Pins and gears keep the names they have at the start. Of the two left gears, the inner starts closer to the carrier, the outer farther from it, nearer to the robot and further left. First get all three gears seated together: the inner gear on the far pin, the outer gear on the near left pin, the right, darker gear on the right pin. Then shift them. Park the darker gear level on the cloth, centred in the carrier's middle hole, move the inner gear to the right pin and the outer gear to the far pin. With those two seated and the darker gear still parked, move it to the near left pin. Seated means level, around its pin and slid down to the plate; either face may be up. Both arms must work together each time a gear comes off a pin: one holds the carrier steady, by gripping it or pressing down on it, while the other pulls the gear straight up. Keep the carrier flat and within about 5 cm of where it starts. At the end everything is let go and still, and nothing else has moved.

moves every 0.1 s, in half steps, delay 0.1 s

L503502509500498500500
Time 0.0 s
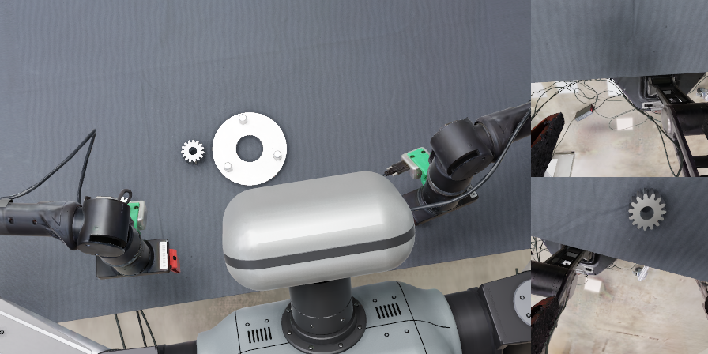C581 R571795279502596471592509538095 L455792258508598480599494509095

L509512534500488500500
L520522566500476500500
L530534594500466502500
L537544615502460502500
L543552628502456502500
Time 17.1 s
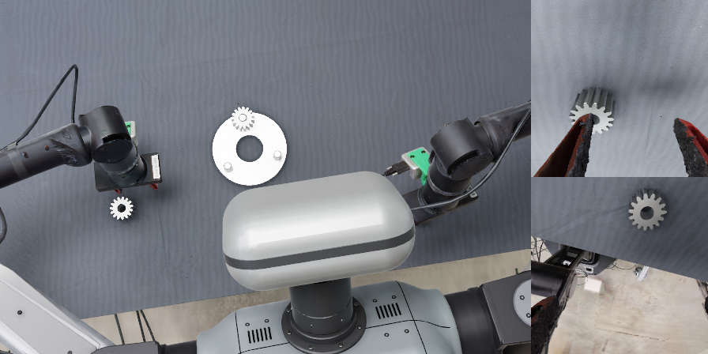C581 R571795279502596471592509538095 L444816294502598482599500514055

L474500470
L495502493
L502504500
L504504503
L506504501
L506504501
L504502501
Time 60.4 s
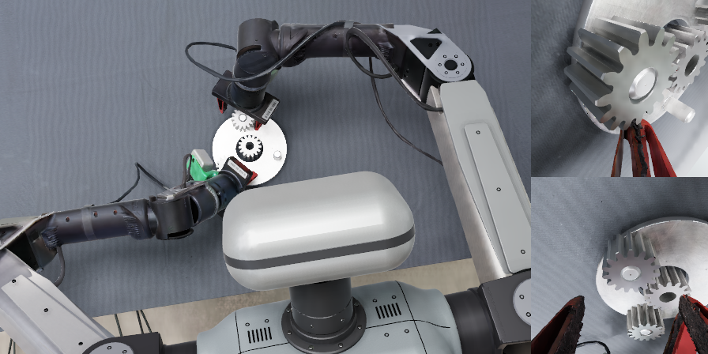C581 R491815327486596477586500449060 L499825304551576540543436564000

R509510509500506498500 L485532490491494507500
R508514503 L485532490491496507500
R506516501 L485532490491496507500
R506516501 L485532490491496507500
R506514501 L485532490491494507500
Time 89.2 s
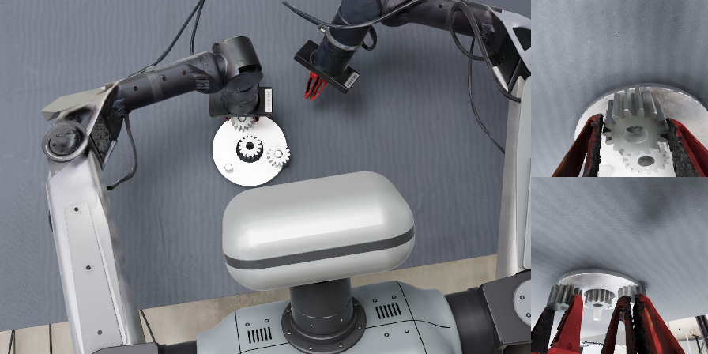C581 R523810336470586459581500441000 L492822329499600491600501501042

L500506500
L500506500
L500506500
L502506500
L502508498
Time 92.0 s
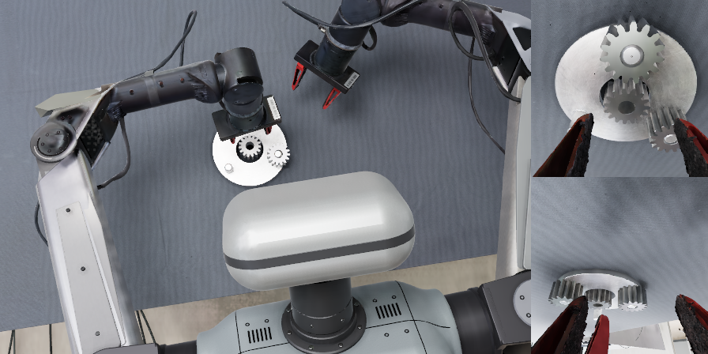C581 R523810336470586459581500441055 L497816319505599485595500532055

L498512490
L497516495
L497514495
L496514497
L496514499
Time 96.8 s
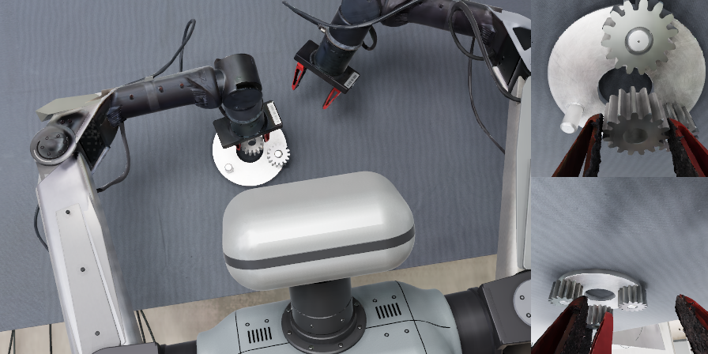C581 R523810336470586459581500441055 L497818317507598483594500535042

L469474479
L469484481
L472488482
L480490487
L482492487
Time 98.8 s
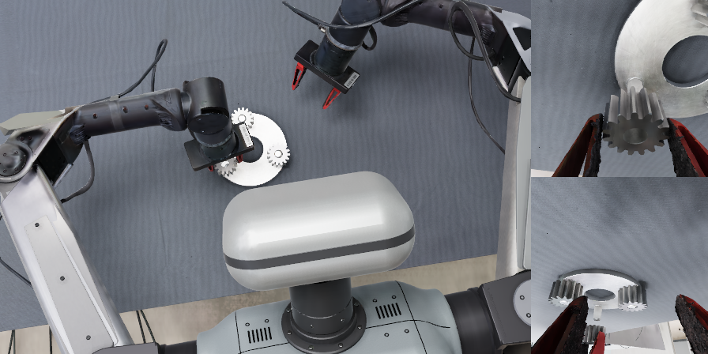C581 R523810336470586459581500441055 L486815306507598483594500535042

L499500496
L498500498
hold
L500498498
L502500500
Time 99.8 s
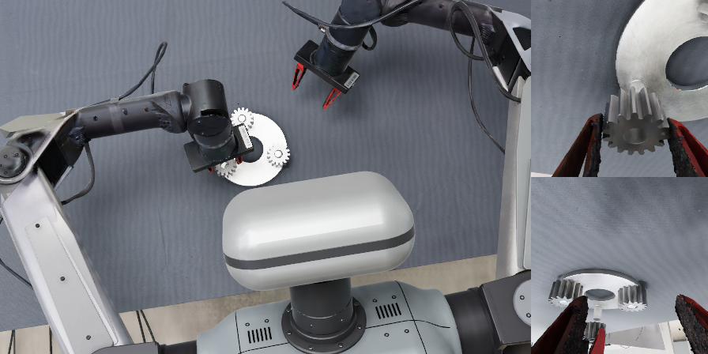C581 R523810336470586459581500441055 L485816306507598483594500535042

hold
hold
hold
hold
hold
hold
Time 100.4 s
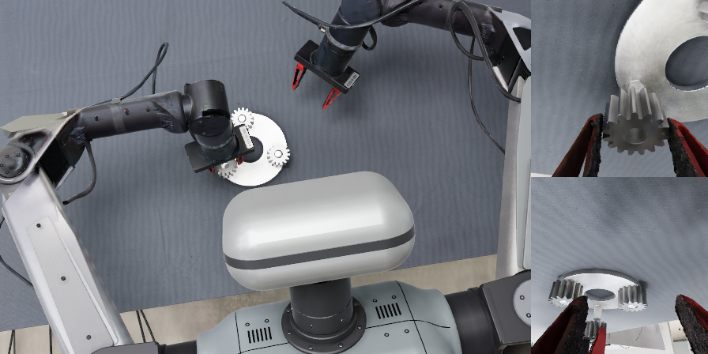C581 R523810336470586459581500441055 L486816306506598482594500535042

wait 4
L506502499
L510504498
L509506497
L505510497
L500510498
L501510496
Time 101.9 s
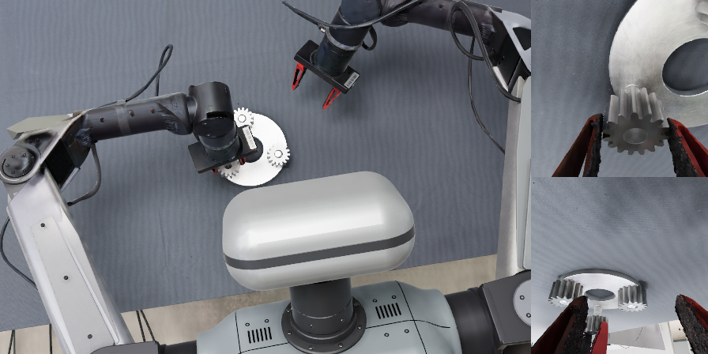C581 R523810336470586459581500441055 L487818306506598483594501535042

L500512498
L500512498
L502512498
L502510498
L500510498
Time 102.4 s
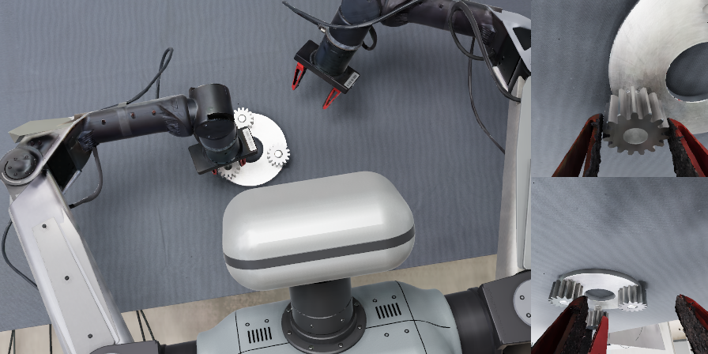C581 R523810336470586459581500441055 L487821306506598483594501535042

L500508498
L501508496
L500508498
L500510498
L500510498
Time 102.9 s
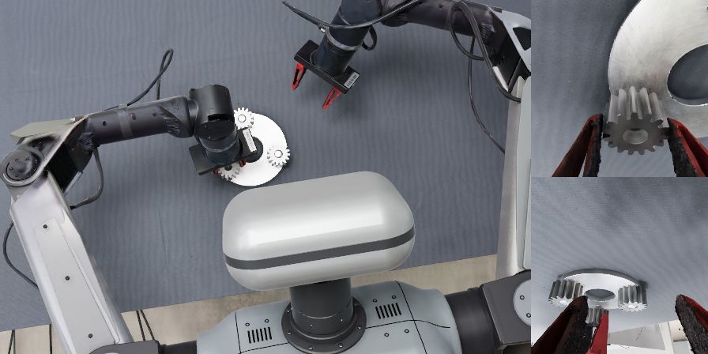C581 R523810336470586459581500441055 L487822306506598483594501535042

L500510498
L500508498
L500508498
L500508498
L501508496
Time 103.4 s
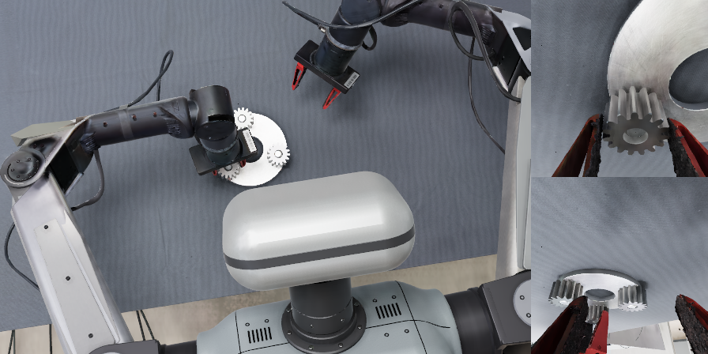C581 R523810336470586459581500441055 L487823306506598483594501535042

L501506496
L500506498
L500504498
L500504498
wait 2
L500498500500500500514
L500496500500500500514
L500476500500500500513
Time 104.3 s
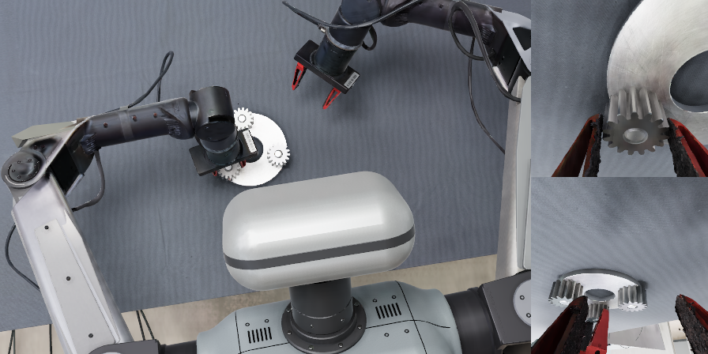C581 R523810336470586459581500441055 L487824306506598483594501535048

L500454500
L480434497
L459428490
L435432486
L424438484
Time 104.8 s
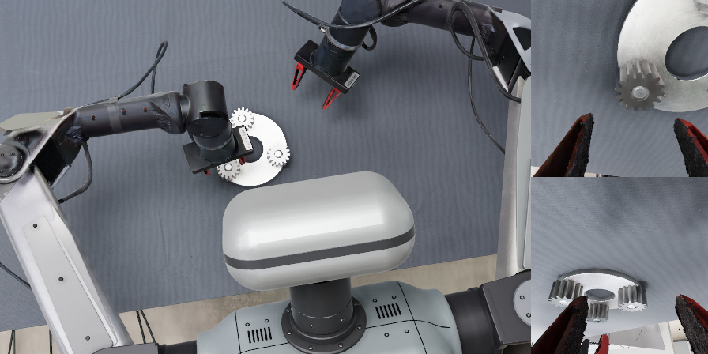C581 R523810336470586459581500441055 L485813305507598483594500533055

L420442482
L418444481
L447466490
L474486496
L495498495
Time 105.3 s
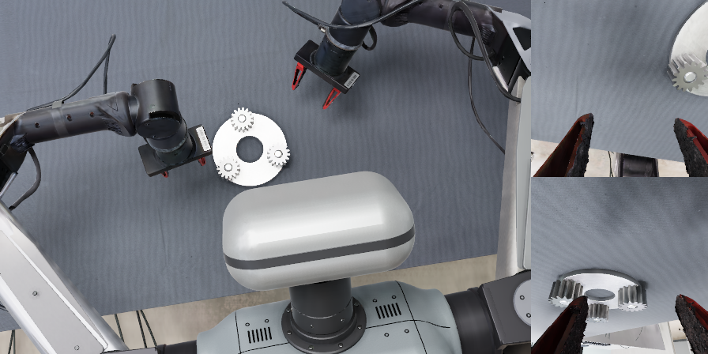C581 R523810336470586459581500441055 L469800302506599484594500535055

L499500494
L499500496
L501500496
hold
hold
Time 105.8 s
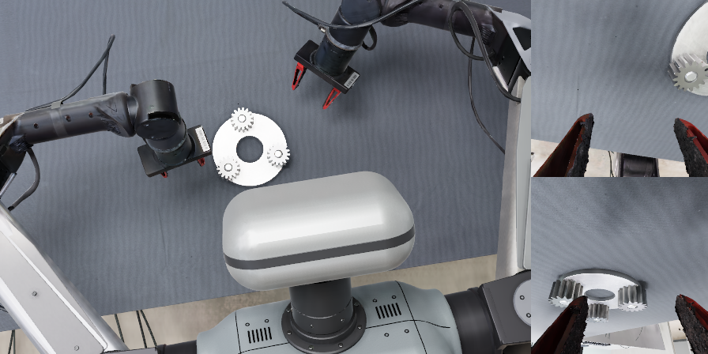C581 R523810336470586459581500441055 L469800302506599484594500535055

hold
hold
hold
hold
hold
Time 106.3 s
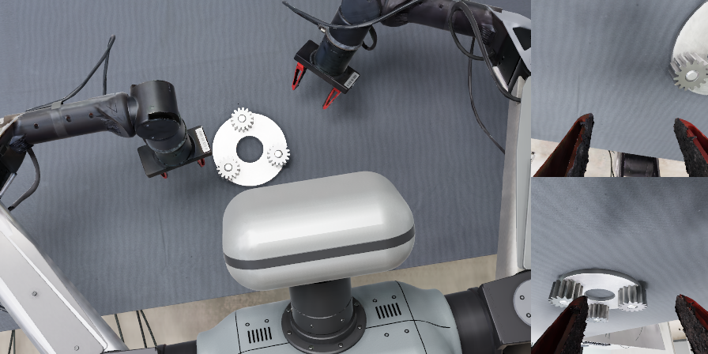C581 R523810336470586459581500441055 L469800302506598484594500535055

hold
hold
hold
hold
hold
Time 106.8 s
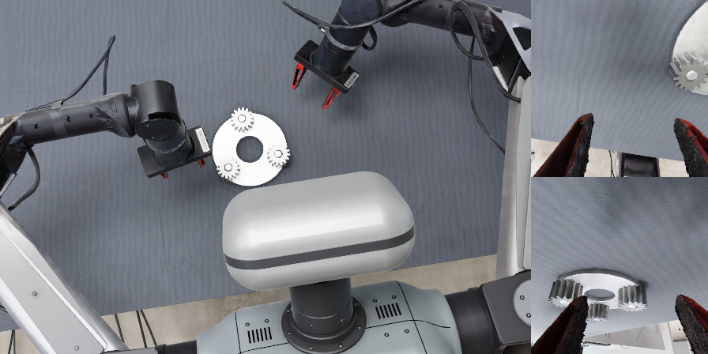C581 R523810336470586459581500441055 L469800302506598484594500535055

done
